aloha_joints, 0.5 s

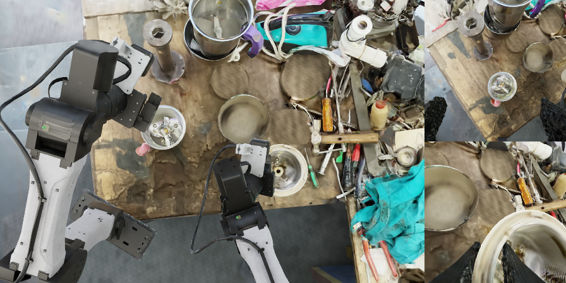R joints 50 96 48 -8 36 14, 320 -10 159, 74 -4 -67, 25 -91 34, 24. L joints 13 77 100 -84 6 10, 277 277 405, 48 0 -88, 2 -100 1, 94. Camera 175 55 1188, 12 6 -99, 50 -86 1
[0.230, 1.352, 1.743, -1.471, 0.109, 0.176, 1.00, 0.869, 1.680, 0.844, -0.136, 0.621, 0.244, 0.25]

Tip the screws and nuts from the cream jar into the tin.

[0.230, 1.352, 1.743, -1.471, 0.109, 0.176, 1.00, 0.868, 1.687, 0.854, -0.141, 0.613, 0.251, 0.00]
